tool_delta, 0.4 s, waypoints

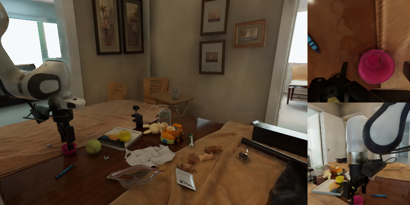R -363 377 695, 0 100 0, -65 0 76, 88. Camera 415, 0 26 96, 100 1 0

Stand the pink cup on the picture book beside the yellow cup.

R497501509500500497501
